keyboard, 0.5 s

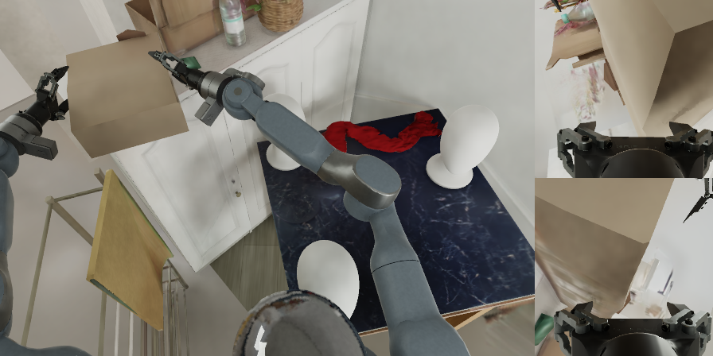R -333 575 800, -79 5 61, -28 -91 -30, 100. L -569 574 746, 19 12 97, -36 93 -4, 100. Camera 1117, -6 82 58, 100 8 0

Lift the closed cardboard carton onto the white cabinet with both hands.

R> d8 f2 w6 e1 z3 L> a15 f3 s3 q1 z3
